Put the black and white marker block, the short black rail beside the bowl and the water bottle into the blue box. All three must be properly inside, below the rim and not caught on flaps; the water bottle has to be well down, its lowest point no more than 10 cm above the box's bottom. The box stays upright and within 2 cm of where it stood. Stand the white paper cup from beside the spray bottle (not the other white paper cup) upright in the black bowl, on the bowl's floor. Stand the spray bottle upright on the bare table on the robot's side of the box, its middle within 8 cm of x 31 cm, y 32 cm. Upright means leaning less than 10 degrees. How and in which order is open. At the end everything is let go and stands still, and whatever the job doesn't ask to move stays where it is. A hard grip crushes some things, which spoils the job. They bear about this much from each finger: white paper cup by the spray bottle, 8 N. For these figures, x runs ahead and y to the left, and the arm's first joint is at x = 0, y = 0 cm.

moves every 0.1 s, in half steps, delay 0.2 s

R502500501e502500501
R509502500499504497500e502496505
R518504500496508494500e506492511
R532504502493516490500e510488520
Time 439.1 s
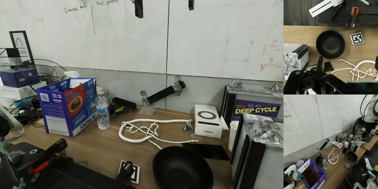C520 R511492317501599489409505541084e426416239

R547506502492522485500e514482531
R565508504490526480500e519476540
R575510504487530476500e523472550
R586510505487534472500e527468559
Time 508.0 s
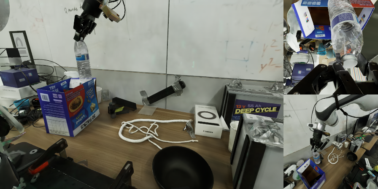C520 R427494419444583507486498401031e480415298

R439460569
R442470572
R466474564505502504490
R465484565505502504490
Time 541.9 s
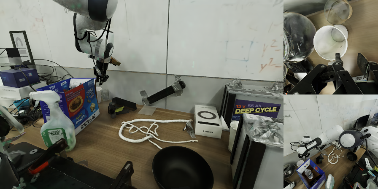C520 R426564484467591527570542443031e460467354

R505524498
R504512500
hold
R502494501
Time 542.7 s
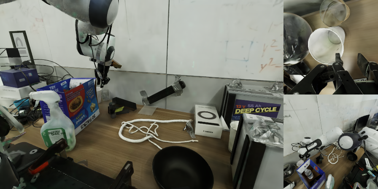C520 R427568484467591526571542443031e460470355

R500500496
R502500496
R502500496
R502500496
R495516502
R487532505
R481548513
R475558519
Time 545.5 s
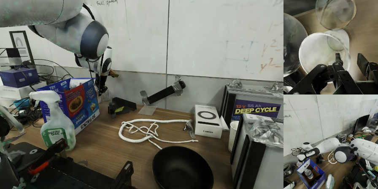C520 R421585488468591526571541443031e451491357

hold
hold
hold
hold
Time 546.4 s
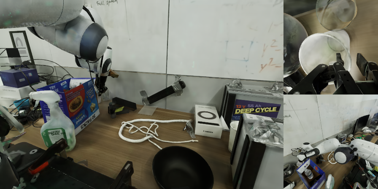C520 R421585488467591526571542444020e450492357

hold
hold
hold
hold
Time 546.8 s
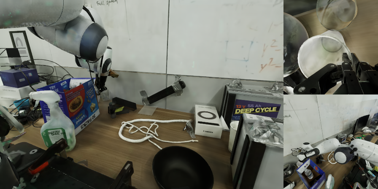C520 R421585488467591526571542444006e451492357

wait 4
R495500502504500506500
R491500505507500510500
R489500508511500514500
R490500513513502515500
R488496512513502515500
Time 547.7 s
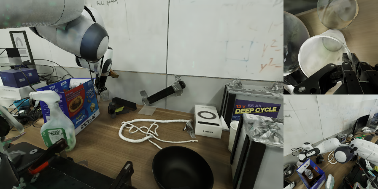C520 R420585488464589527570545445006e452492357

R488492512511502514500
R489480510510502511500
R490472511508504511500
R492460507506504507500
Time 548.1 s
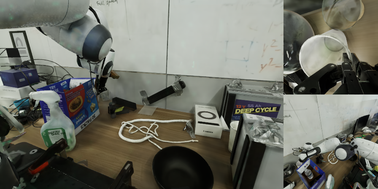C520 R419584489460586531568551447007e454491357

R495448502504504506500e530458497
R501436494e543438494
R508430484
R513450482
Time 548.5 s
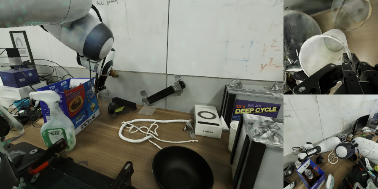C520 R417579491457584533567555449007e457488357

R511470481
R508488484497506496500
R505498489497506496500
R505500494499506497500
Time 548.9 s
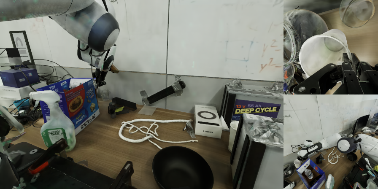C520 R418573490456583533567555450007e461483356

R506498496498508499500
R510498498499506497500
R510496498
R507498499
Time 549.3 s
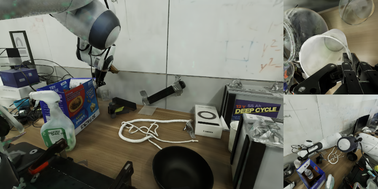C520 R418573489456583534566555449007e462481356

R504498500
hold
hold
hold
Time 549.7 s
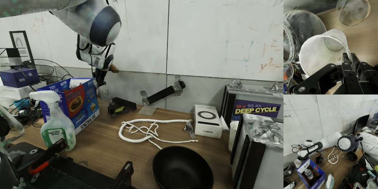C520 R419572488458584534566554448007e462480356

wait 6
R517462483498510499500
R537424464497520496500
R556392436494530495500
R572374412490538493500
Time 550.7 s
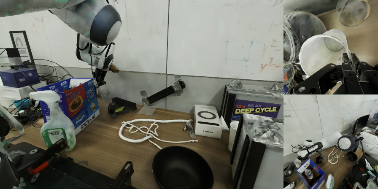C520 R420570489459584536564555446007e463474354

R580378390487544494500
R560418400487534494500e528348431
R555428391486536496500
R554434390488542497500
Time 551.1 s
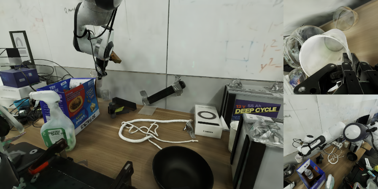C520 R430552482469585542553552433007e467455348

R560428387491548496500
R557428388491548496500
R552430389491546496500
R542438400493540497500
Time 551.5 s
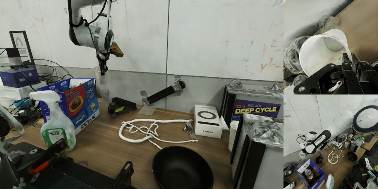C520 R440543470479587544536549421007e467438338

R536444404494538499500
R530450408494538499500
R525454414496536500500
R525456414496536500500e466438427
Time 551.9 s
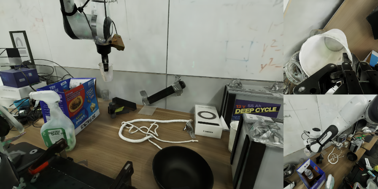C520 R449536457491589544519545413007e463425328

R525458414495536502500e467444425
R525462419496534500500
R530466417496534500500
R532468413494534499500
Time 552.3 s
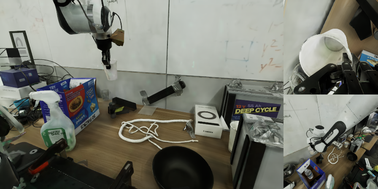C520 R456531446499590543500543410007e458417318

R525472419495532497500
R525474414495532497500
R525476413492532498500
R524478416492530498500
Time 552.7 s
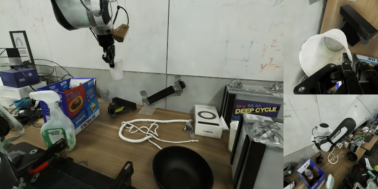C520 R464528435506591541482542411007e455412309

R526480415492532498500
R528482412492534498500
R526486417491532500500
R527488413491532500500
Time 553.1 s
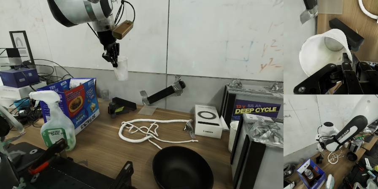C520 R471526423513592537465539415007e452408301

R532490413491532500500
R529490419492530498500
R535494417492532498500
R535496415492534498500
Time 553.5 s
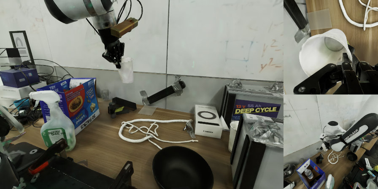C520 R477526411517593532448536423007e449406293

R533496420492532498500
R535498421493532497500
R537500420493532497500
R535500426493530497500
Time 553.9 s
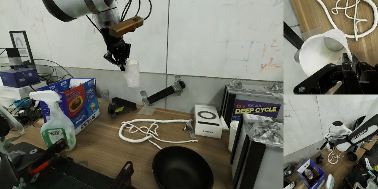C520 R483528399521594526433533434007e447405287

R536504424495532496500
R538506423495534496500
R536506428495530496500
R537510427495532496500
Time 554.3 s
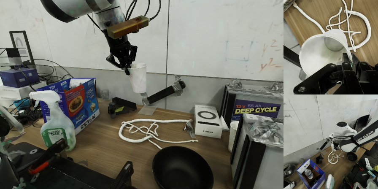C520 R490530387525595521421532448007e445404282

R538512427495534496500
R535510435496530494500
R537514436496532494500
R539518436496534494500
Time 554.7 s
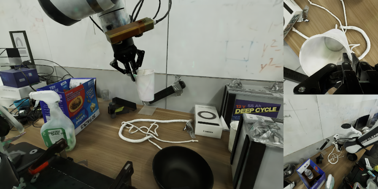C520 R496534376528595515412531464007e443404279

R534516445496530494500
R534520445496530494500
R536524446498534495500
R532522455498528495500
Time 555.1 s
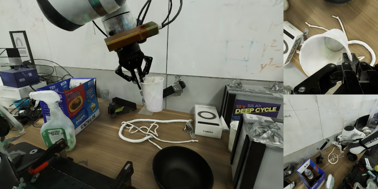C520 R502539365530595508407531482007e442404279

R534528456498530495500
R536536457497532496500
R532536469499528497500
R534544470501530498500
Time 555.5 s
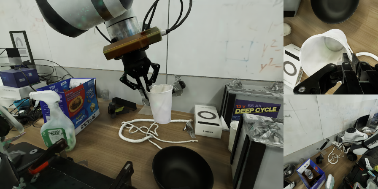C520 R507543354532595500405532501007e442404281

R534552470500534500500
R530546479500528500500
R529554480500530500500
R534560483500534500500
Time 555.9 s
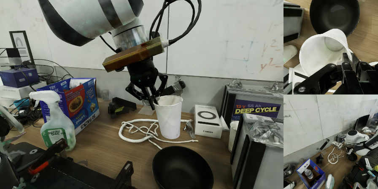C520 R512550345532594493408533519007e447404284

R531550495500526500500
R532560497500524500500
R533568496500524500500
R528558502500518500500
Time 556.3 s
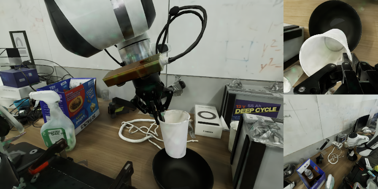C520 R515558338531594488413533536007e455406288

R524564500499512502500
R523564502
R523562502500502500500
R523548508
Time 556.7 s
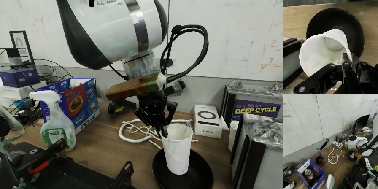C520 R516567333529594484417533544007e466408292

R522544515
R522538519
R521534521
R521530521503496499500
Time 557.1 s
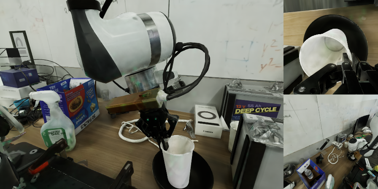C520 R516573330528594483418533546007e474411294

R519524525
R520522527e528520524
R520520529e527520523
R520522529501494498500
